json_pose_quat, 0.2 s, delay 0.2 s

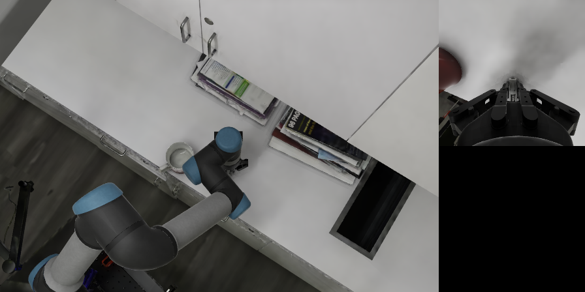R 631 23 23, -10 -10 -99, 69 -72 0, 15. Camera 360 -188 1927, 16 15 -98, 68 -73 0
{"arm": {"position": [0.631, 0.023, 0.023], "rotation": [0.028, 0.926, 0.370, -0.065], "gripper": 0.015}}

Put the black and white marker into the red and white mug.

{"arm": {"position": [0.629, 0.028, 0.062], "rotation": [0.025, 0.934, 0.354, -0.034], "gripper": 0.000}}
